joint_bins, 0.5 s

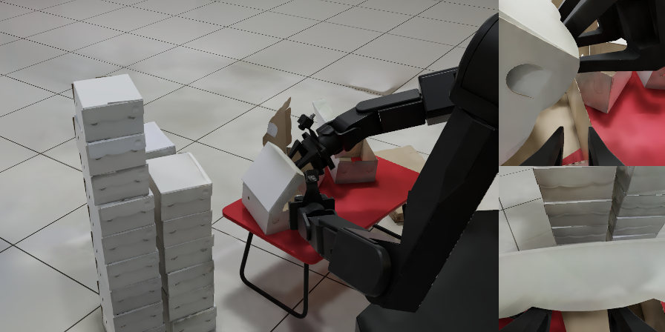R joints -42 16 62 -58 -37 27 9, 520 29 127, 38 81 -45, 90 -43 -1, 41. L joints 13 -16 -38 68 19 -10 10, 467 48 79, 77 -62 -17, -63 -78 1, 18. Camera -272 1057 871, 58 -65 -49, -75 -66 -1

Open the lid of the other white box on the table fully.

117 115 127 131 120 123 155 107 128 128 128 128 127 127 128 44
